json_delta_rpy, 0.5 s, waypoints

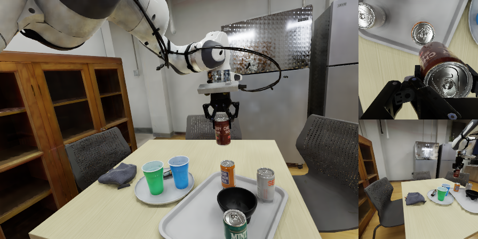R 678 -287 252, -1 0 -100, 7 100 0, 59. Camera -18 -347 464, 92 31 -23, 29 -95 -12

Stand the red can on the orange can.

{"arm": {"position": {"x": -27.2, "y": -13.6, "z": -25.0}, "rotation": {"roll": 0.3, "pitch": -0.6, "yaw": -0.1}, "grip": 0.21}}
